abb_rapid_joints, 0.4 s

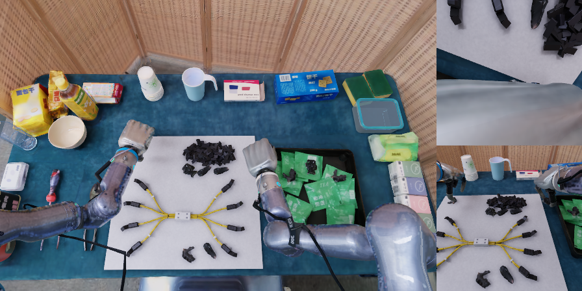R joints 67 -90 11 -91 -9 64 -77, 466 -151 64, 0 0 -100, 92 40 0, 43, tips -25 87 123, -39 125 139, -48 81 99, -53 75 77, -67 75 62. L joints -66 -87 -12 -77 6 47 69, 521 213 59, 1 6 -100, 97 -26 0, 57, tips 0 82 130, 15 130 149, 21 86 90, 34 80 75, 51 84 68. Camera 222 -29 840, 37 1 -93, 1 -100 0
T_ROB_R: MoveAbsJ [66.8,-89.9,10.8,-91.5,-8.6,63.5,-77.3], vmax, fine, tool0;
T_ROB_R: g_MoveTo 42.8;
T_ROB_R: Set_thumb [-24.9,86.7,122.8];
T_ROB_R: Set_index [-38.6,125.1,139.3];
T_ROB_R: Set_middle [-48.0,80.8,98.7];
T_ROB_R: Set_ring [-53.2,75.3,77.3];
T_ROB_R: Set_little [-67.2,75.3,62.1];
T_ROB_L: MoveAbsJ [-66.5,-87.1,-12.3,-77.3,6.4,47.1,68.7], vmax, fine, tool0;
T_ROB_L: g_MoveTo 57.0;
T_ROB_L: Set_thumb [0.4,81.9,130.2];
T_ROB_L: Set_index [15.2,130.4,148.9];
T_ROB_L: Set_middle [21.0,85.7,90.0];
T_ROB_L: Set_ring [34.0,79.6,75.2];
T_ROB_L: Set_little [50.9,83.6,68.4];

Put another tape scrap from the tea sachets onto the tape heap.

T_ROB_R: MoveAbsJ [71.5,-93.9,12.4,-76.6,-7.8,50.8,-77.6], vmax, fine, tool0;
T_ROB_R: g_MoveTo 33.0;
T_ROB_R: Set_thumb [-25.0,86.5,123.0];
T_ROB_R: Set_index [-38.6,125.8,139.5];
T_ROB_L: MoveAbsJ [-61.4,-87.6,-13.7,-66.7,11.0,36.9,62.9], vmax, fine, tool0;
T_ROB_L: g_MoveTo 56.8;
T_ROB_L: Set_thumb [0.4,82.4,129.7];
T_ROB_L: Set_index [15.2,129.6,148.8];
